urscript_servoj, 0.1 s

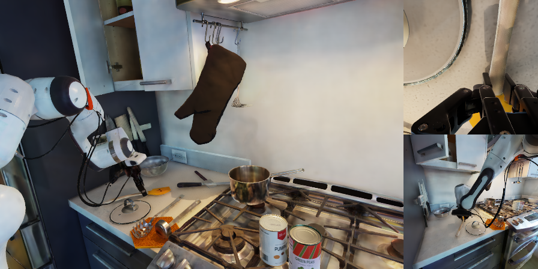R joints 33 44 -3 -97 -21 147 80, 619 323 20, 21 -14 -97, 54 84 0, 20. Camera 5 -572 564, 75 61 -26, 61 -78 -8
servoj([0.5781, 0.7630, -0.0589, -1.6966, -0.3687, 2.5656, 1.4007])
rq_move(198)

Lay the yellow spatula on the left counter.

servoj([0.5765, 0.7589, -0.0574, -1.7031, -0.3677, 2.5647, 1.3966])
rq_move(255)
